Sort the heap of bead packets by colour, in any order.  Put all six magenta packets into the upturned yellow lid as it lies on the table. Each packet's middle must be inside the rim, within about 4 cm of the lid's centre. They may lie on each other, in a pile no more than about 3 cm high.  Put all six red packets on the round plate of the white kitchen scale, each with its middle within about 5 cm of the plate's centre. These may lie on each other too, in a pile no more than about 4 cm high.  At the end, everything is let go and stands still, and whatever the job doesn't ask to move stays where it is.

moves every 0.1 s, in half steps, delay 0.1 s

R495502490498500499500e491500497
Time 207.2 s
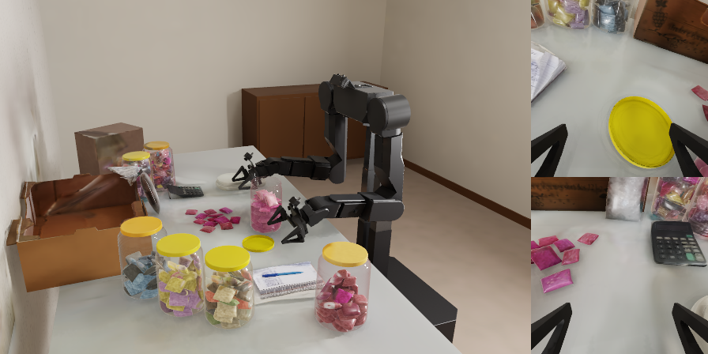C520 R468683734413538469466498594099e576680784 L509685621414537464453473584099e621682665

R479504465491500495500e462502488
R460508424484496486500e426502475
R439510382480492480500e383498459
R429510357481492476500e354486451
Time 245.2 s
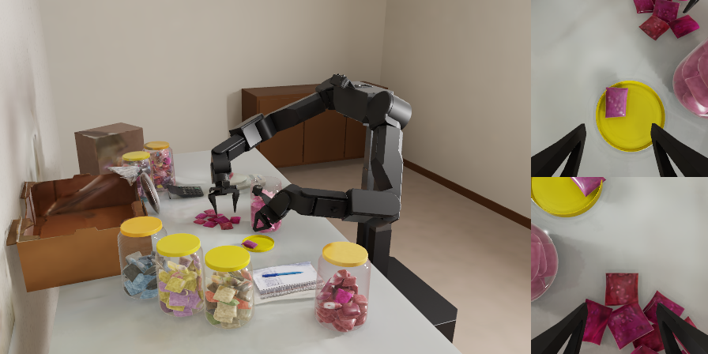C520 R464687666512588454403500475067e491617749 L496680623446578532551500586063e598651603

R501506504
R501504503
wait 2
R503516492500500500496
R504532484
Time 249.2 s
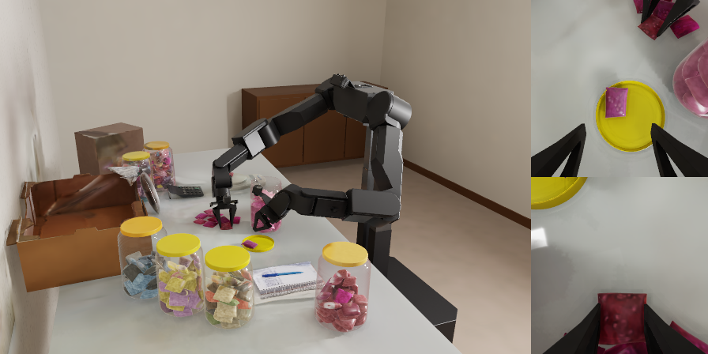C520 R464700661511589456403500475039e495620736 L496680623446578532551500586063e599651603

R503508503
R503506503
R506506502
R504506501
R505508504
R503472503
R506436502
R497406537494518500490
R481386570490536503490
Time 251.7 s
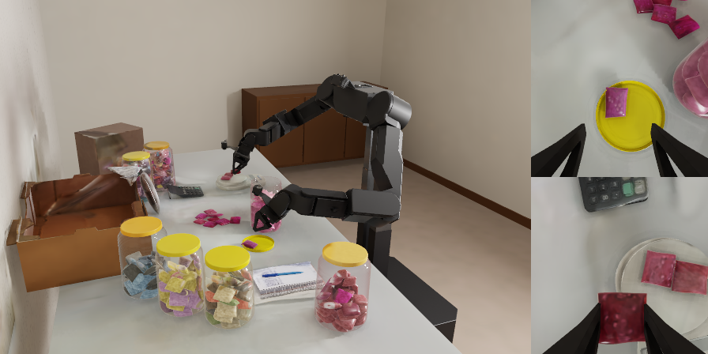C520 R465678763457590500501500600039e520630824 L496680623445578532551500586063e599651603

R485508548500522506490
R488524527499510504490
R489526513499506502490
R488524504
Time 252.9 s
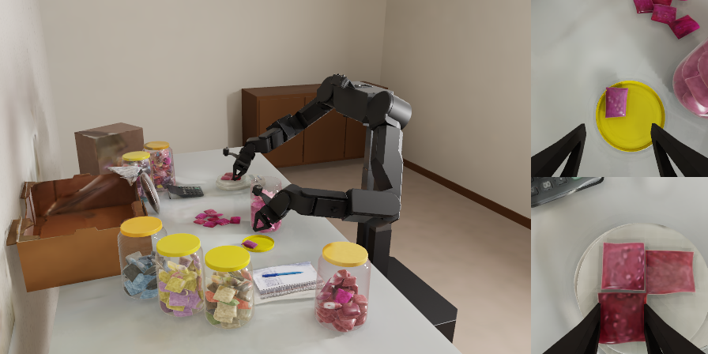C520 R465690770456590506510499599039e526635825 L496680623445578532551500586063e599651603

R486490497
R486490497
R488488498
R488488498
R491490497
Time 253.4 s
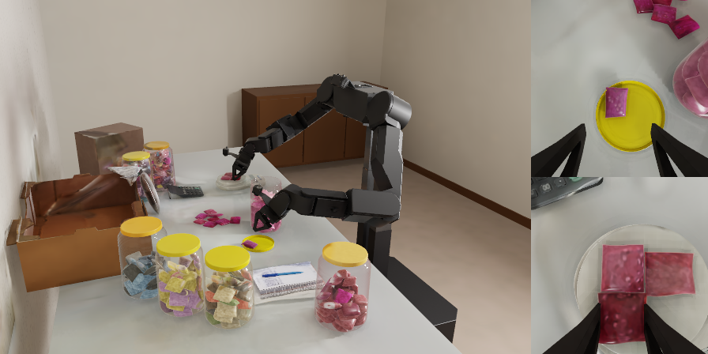C520 R465690770456590505511500599039e526635825 L496680623445578532551500586063e599651603

R494494498
R494494498
R494494498
R494496498
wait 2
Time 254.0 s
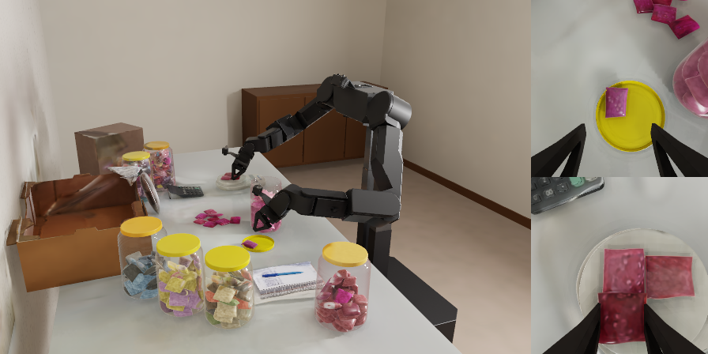C520 R464689770455589505511500599039e525635825 L496680623445578532551500586063e599651603

hold
R500500500500500500522
R500500500500500500522
R500500500500500500517
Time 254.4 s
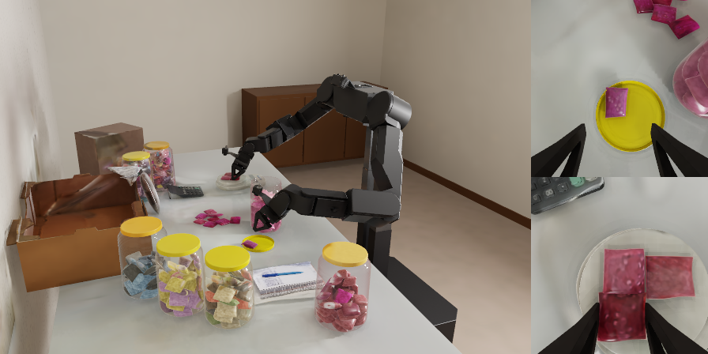C520 R464689770455589505511500599058e525635825 L496680623445578532551500586063e599651603

hold
hold
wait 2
R500470500
R500440500
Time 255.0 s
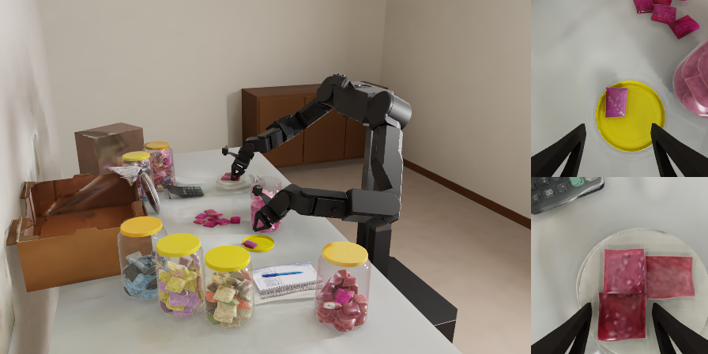C520 R464687769457590504512501599059e523633824 L496680623445578532551500586063e599651603

R489420460501478504496
R486420427502460505500
R486458386502446505500
R484494364502438505500
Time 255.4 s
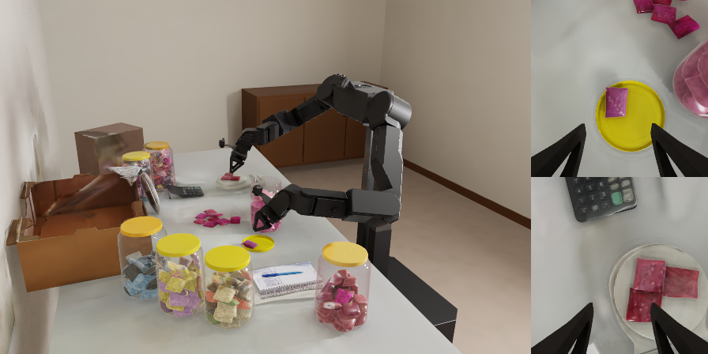C520 R461674752455589490482501598056e516630819 L496680623445578532551500586063e599651603

R491524350501436498500
R484528356503438499500
R476524368504440501500
R477526366503440499500
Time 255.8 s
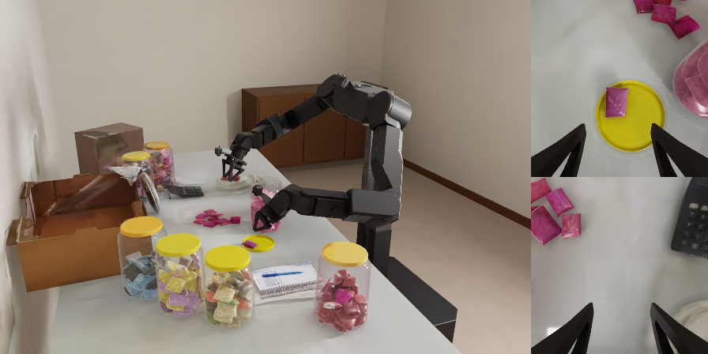C520 R459677724462588472442501581056e507630807 L496680623445578532551500586063e599651603

R478530368503442499500
R473530371504444499500
R474536395505456498500
R471538415504470499500
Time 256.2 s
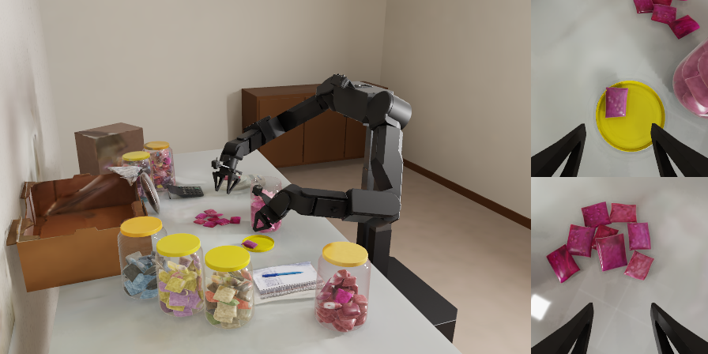C520 R456681693479588457411501546056e498629787 L496680623445578532551500586063e599651603

R477548458507486498500
R481552487507500498500
R490538505
R498522510
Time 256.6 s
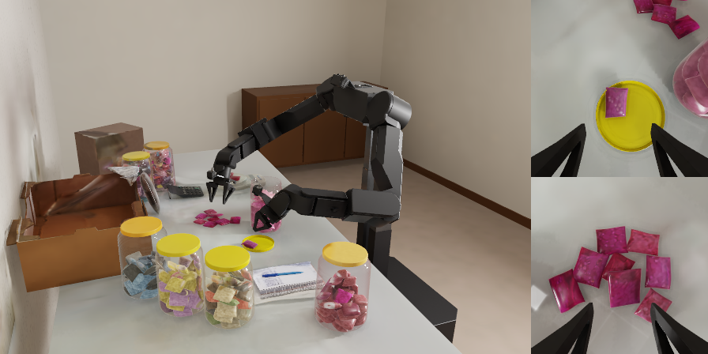C520 R452686688481589458410502544056e495629778 L496680623445578532551500586063e599651603

R504514506
R507514505
R507514505
R507514505
R503508503
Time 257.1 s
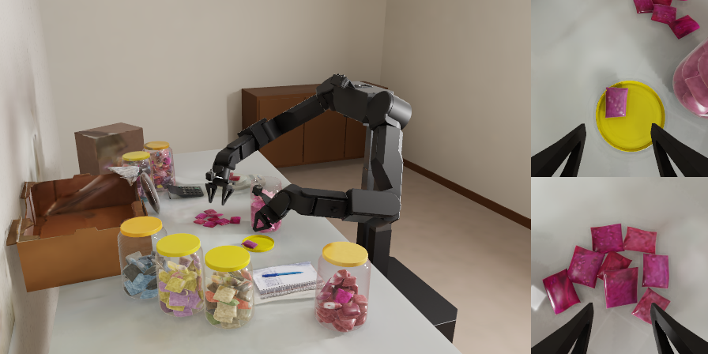C520 R452687688481589458410501544056e495629778 L496680623445578532551500586063e599651603

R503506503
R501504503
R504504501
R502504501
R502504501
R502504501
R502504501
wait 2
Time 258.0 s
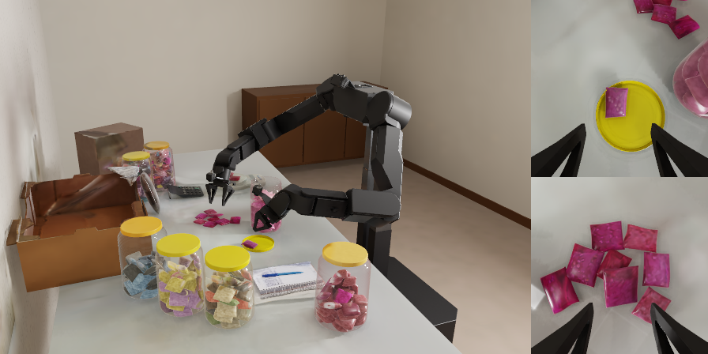C520 R453688689481589459410501544054e495629777 L496680623445578532551500586063e599651603

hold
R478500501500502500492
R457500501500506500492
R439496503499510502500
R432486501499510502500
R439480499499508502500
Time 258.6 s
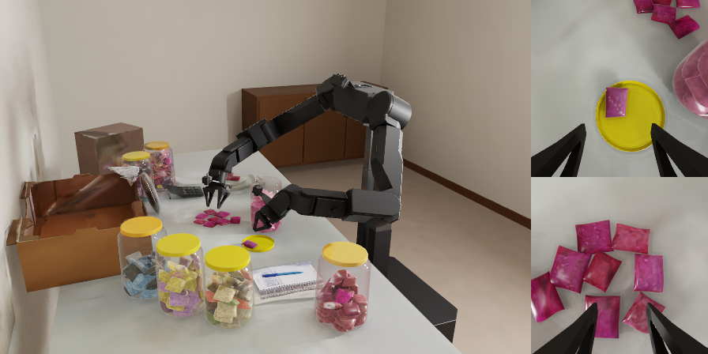C520 R446691689480590460411501546047e494628774 L496680623445578532551500586063e599651603

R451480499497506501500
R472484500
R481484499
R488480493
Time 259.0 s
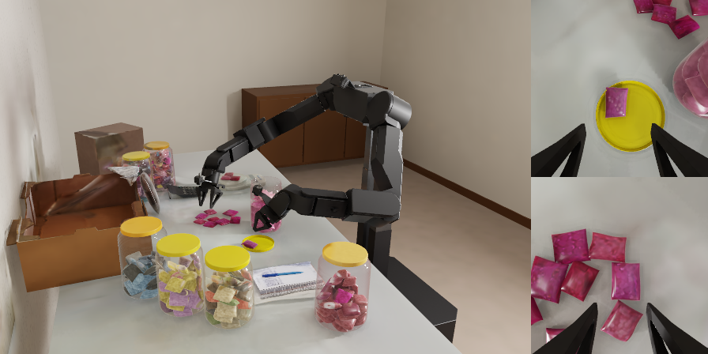C520 R441691690480590461412501548047e493627771 L496680623445578532551500586063e599651603

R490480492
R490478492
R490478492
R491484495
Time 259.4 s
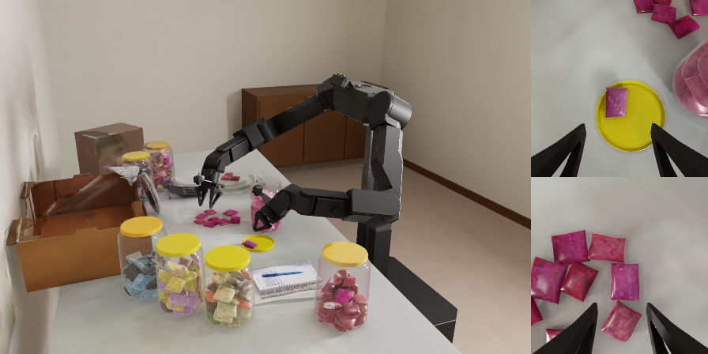C520 R441690690479590461412501548047e493626771 L496680623445578532551500586063e599651603

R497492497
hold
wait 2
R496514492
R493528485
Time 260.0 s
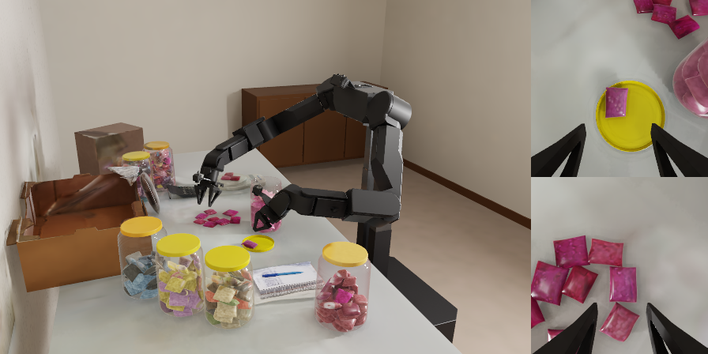C520 R440690688479589459412502548047e493626769 L496680623445578532551500586063e599651603

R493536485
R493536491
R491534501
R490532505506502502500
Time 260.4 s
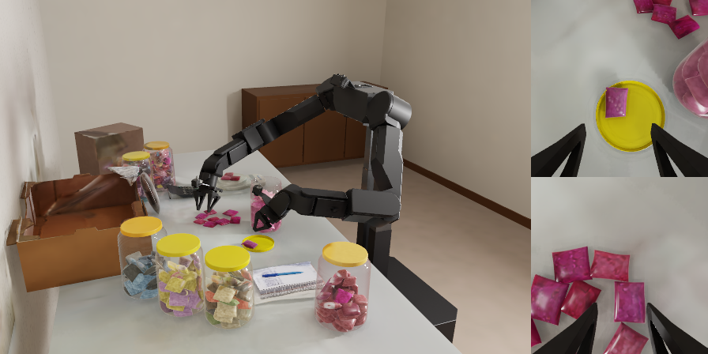C520 R439694684480588458412503548047e493627764 L496680623445578532551500586063e599651603

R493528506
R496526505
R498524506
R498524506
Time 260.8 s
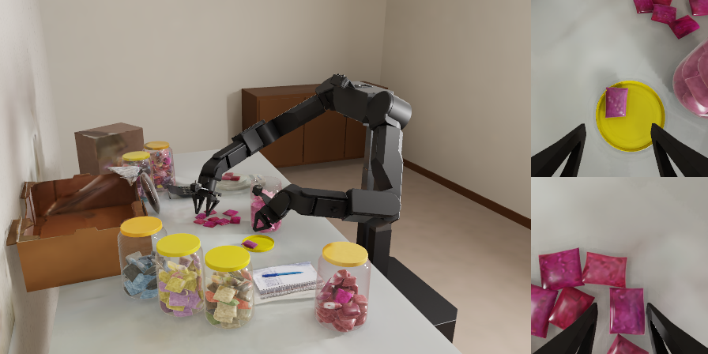C520 R438697684479588458413502549047e493627761 L496680623445578532551500586063e599651603

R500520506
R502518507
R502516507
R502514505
